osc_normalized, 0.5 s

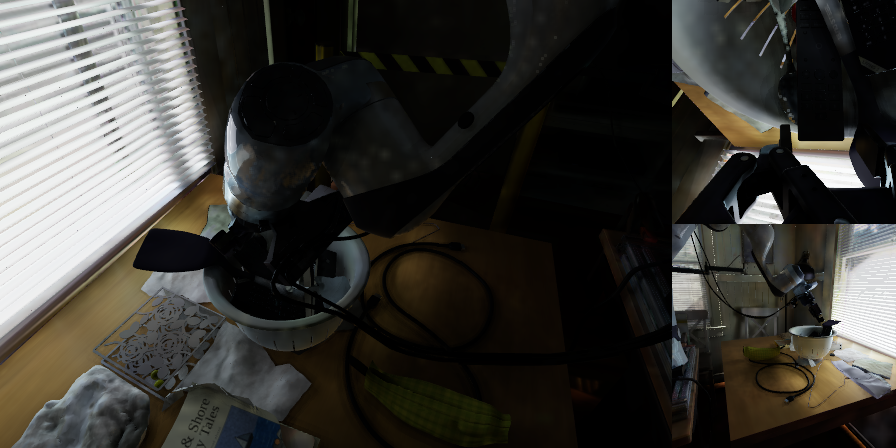R 726 71 211, 40 -42 -81, 39 88 -27, 52. Camera 475 484 608, 20 -75 -63, -96 -27 1

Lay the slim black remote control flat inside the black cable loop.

[0.086, -0.089, -0.187, -0.015, -0.015, -0.006, -0.17]
